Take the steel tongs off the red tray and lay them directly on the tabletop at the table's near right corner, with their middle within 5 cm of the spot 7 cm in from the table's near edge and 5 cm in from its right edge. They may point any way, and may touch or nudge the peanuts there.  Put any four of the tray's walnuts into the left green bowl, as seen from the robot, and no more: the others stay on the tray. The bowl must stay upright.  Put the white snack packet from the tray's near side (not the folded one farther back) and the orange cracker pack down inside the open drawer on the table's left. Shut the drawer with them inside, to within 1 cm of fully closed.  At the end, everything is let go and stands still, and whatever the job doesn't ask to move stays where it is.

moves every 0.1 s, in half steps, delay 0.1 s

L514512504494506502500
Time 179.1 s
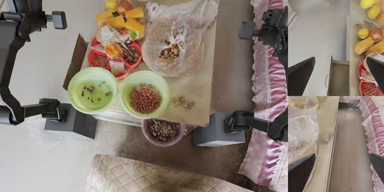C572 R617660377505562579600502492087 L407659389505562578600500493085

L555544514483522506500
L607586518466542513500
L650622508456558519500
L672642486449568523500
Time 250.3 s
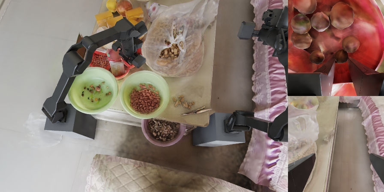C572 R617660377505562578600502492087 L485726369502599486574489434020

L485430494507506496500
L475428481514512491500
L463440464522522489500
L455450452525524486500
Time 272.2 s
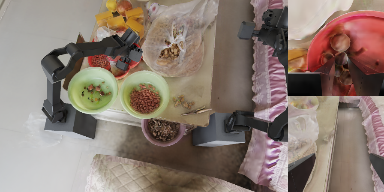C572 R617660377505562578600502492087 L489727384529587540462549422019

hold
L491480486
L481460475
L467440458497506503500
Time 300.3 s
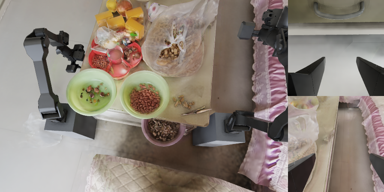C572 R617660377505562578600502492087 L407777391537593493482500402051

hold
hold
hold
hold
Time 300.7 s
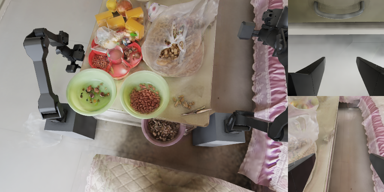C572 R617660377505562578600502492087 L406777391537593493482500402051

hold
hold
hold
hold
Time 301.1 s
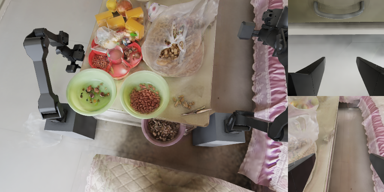C572 R617660377505562578600502492087 L406777391537593493482499402051

hold
hold
hold
hold
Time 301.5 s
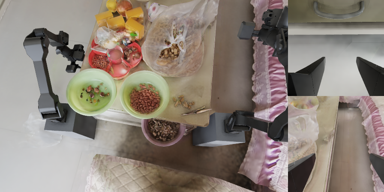C572 R617660377505562578600502492087 L406777391537593493482499402051

done
